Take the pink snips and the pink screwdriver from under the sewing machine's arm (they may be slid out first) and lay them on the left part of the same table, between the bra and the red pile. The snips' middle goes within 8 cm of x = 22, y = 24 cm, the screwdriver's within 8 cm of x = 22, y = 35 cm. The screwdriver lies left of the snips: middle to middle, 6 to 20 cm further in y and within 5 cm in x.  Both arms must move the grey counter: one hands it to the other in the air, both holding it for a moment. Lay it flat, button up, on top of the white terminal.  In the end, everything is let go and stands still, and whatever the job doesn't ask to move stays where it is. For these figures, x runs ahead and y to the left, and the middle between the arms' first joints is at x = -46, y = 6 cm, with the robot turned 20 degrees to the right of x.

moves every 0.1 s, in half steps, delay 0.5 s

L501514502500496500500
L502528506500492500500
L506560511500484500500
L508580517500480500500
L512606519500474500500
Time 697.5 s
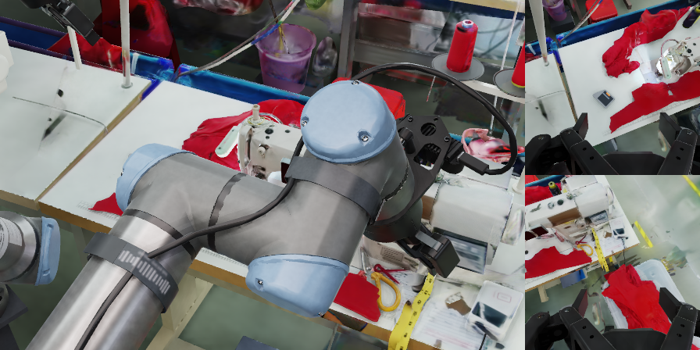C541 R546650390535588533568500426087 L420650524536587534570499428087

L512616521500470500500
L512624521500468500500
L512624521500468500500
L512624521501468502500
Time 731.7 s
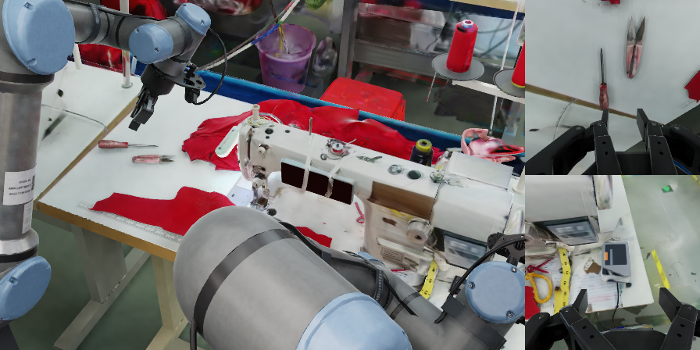C541 R599719421533579552585500447087 L426731565449586498504500400037

done
